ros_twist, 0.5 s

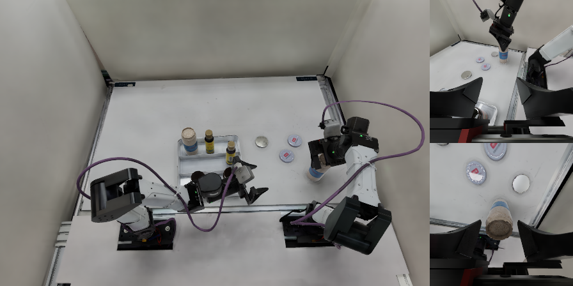R 203 -366 126, 41 8 -91, 20 -98 1, 86. L 126 -107 182, 35 -94 -1, -94 -35 0, 85. Camera -189 35 950, 51 1 -86, -2 -100 -2

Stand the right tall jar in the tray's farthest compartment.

right_twist: {linear: {x: 0.000, y: 0.001, z: 0.006}, angular: {x: 0.01, y: 0.00, z: 0.01}}
right_gripper: {position: 0.017}
left_twist: {linear: {x: 0.000, y: 0.000, z: 0.000}, angular: {x: 0.00, y: 0.00, z: 0.00}}
left_gripper: {position: 0.086}
